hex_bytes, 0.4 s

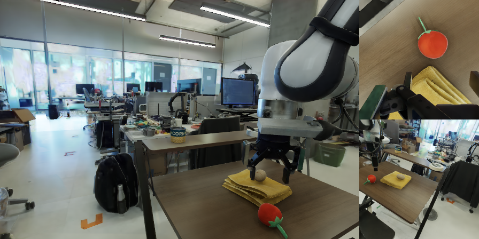R 247 233 439, 1 100 -1, -98 1 18, 80. Camera 341, 1 17 99, 100 -3 0

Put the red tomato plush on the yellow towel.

84380B7F28117FA7D11BA
